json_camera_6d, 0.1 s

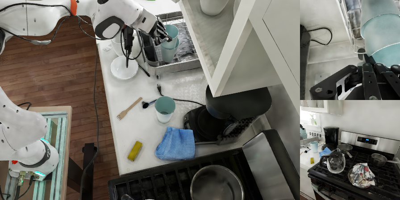R 79 -257 1115, 66 26 71, -5 -92 38, 2. Camera 1136, 0 -45 -89
{"arm": {"position": [0.079, -0.257, 1.115], "rotation": [-0.749, 0.281, 0.600, -0.045, -0.925, 0.378], "gripper": 0.002}}

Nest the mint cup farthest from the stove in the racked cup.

{"arm": {"position": [0.086, -0.260, 1.141], "rotation": [-0.787, 0.265, 0.557, -0.067, -0.934, 0.350], "gripper": 0.000}}
